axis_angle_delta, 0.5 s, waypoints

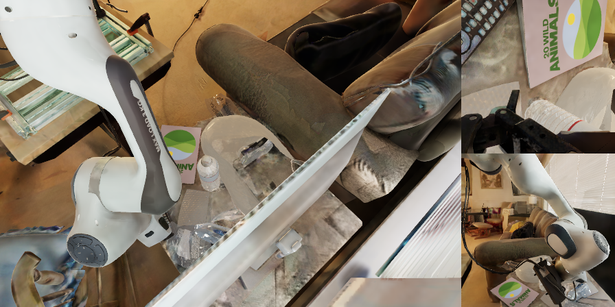R 496 -54 129, -32 54 -78, -40 67 63, 88. Camera 797 -120 814, -30 34 -89, 75 67 0

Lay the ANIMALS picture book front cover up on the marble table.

position: -0.5 0.4 0.8; rotation: 0.60 0.68 0.43 1.7; gripper: 8.9
